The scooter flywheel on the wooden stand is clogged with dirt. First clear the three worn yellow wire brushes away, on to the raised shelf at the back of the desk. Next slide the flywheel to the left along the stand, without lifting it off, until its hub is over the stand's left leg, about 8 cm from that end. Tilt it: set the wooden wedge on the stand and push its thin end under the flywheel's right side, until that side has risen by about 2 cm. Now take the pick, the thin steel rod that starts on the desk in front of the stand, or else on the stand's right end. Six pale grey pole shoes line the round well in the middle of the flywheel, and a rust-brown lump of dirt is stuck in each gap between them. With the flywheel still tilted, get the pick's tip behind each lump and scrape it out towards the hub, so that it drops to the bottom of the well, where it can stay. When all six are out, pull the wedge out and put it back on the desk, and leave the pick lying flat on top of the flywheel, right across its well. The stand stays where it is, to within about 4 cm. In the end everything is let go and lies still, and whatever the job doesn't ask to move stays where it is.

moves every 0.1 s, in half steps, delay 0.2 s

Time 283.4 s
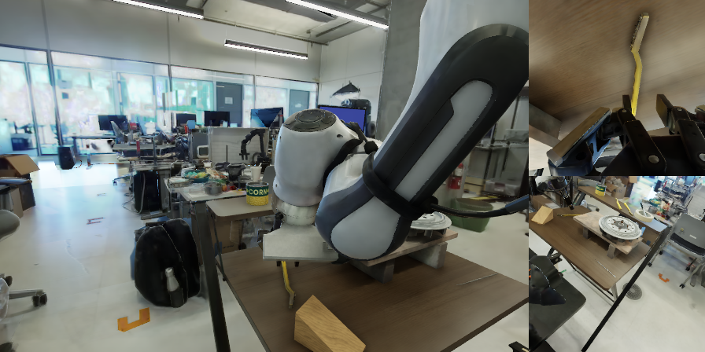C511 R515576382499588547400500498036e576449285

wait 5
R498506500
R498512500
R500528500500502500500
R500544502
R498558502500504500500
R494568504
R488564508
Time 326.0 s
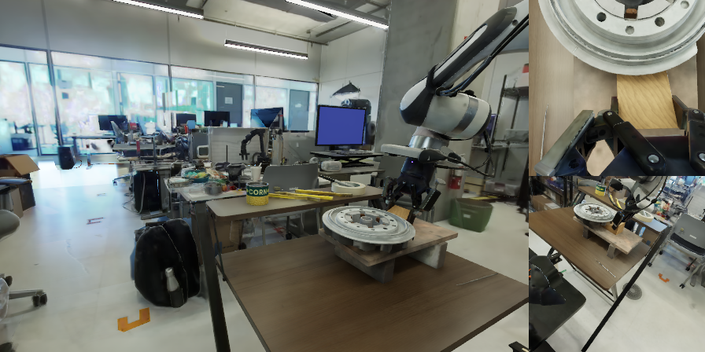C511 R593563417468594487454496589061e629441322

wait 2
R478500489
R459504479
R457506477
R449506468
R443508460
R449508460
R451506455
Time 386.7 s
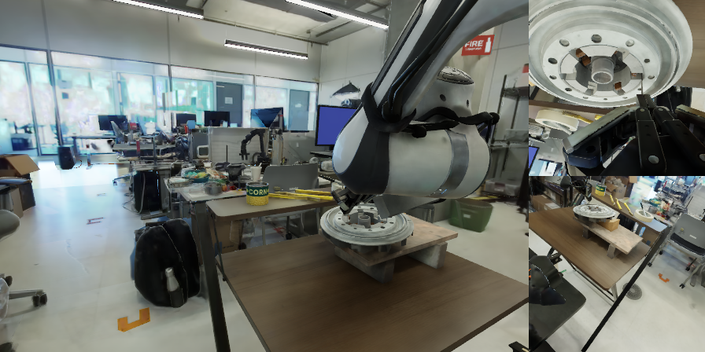C511 R549550396490576564409519464003e582432281

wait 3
R502502500
R502506500
R504512500
R504516500
R504518500
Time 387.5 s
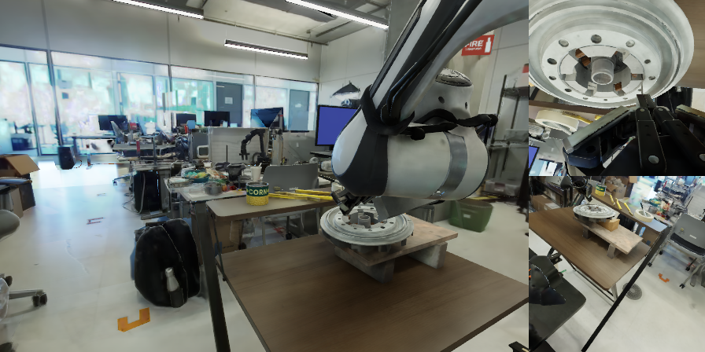C511 R549550396490576565409519464003e582433281

R502518502
R500512504
R498506504
R498502506
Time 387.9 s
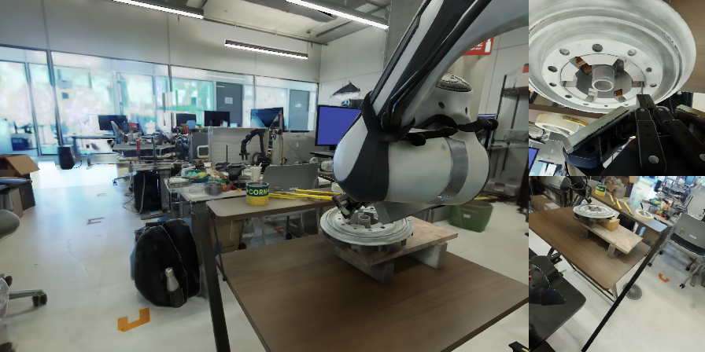C511 R550552396491576564409519464003e581434282

R498502504
R498502504
R498500504
hold
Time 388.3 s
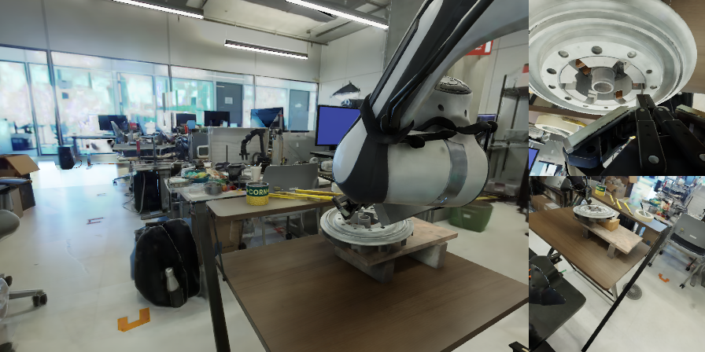C511 R550553396491576564408519464003e581434282

hold
hold
hold
hold
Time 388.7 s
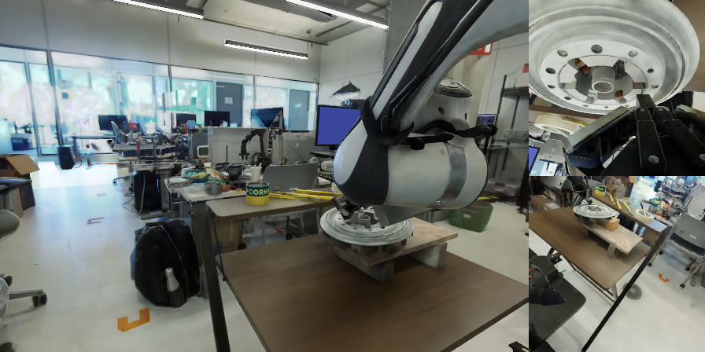C511 R550553397490576565408519464003e582434284

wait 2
R506500500
R510500502
R518498503
R524498505
R530496505
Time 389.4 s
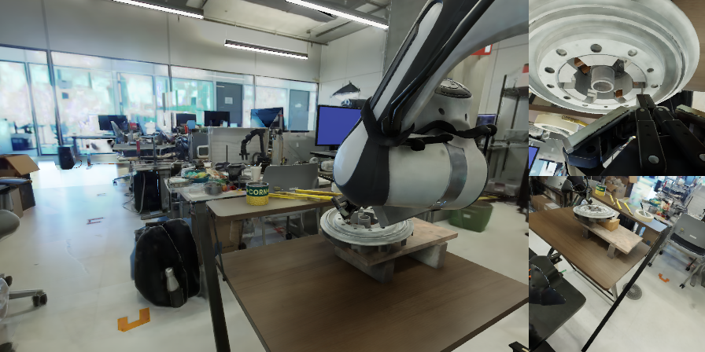C511 R550553397490575565409519464003e582434285

R534496503
R540496503
R544494505
R544494505
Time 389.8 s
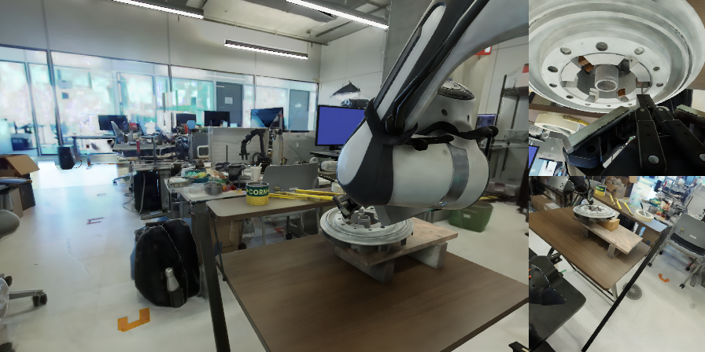C511 R551553398489575565408518464003e584434287

R544494505
R544494505
R544494505
R544494505
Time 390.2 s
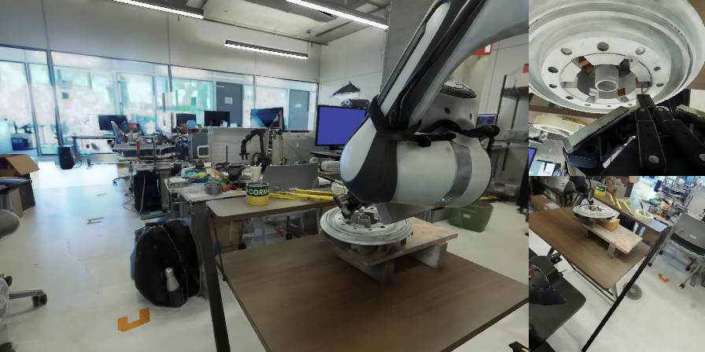C511 R551553398488576564409517463003e586433289

R544494505
R544494505
R544494505
R546494505
R548492507
R552490506
R556488508
R560486508
R562486510500504496497
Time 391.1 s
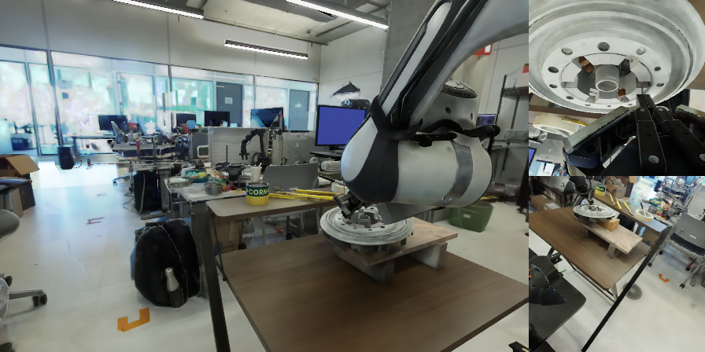C511 R551553398487576564409516463003e587433289

R562486510500504494497
R562488510502504494497
R560488508502504494497
R560490508502504494497
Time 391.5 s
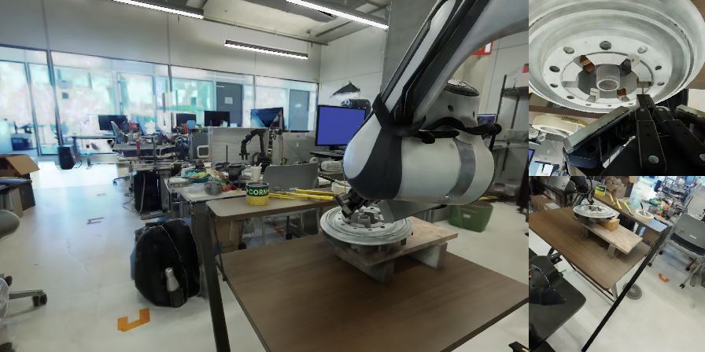C511 R551553399487576564409516462003e588432290

R560490508502506494497
R558490508502506494497
R558490508502506494497
R558490508502506494497
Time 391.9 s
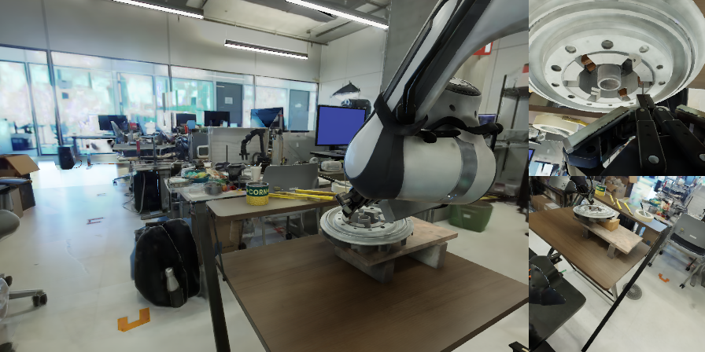C511 R551552399486576564409516462003e589431291

R556490508500506494497
R542492503498502494497
R520494491
R504498486
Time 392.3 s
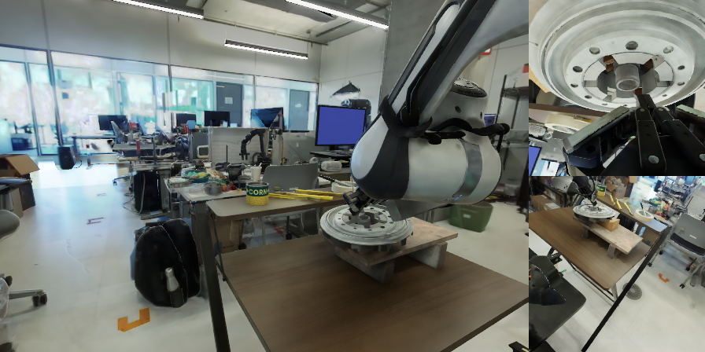C511 R557552401489575565408517465003e589431291

R500500488
R500504490
R500506492
R506508496
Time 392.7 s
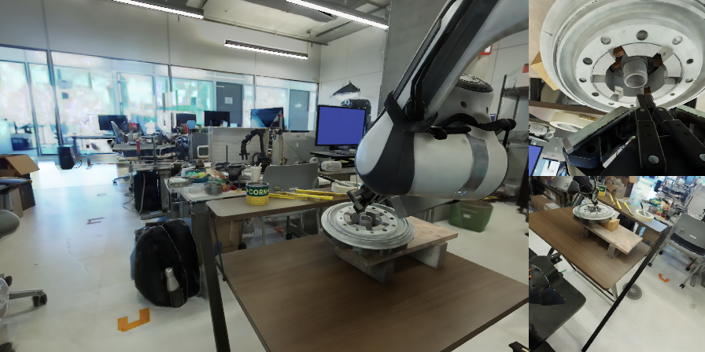C511 R559550401490575565408518465003e590430291

R510508500
R516508502
R520510503
R520510505
R520510505
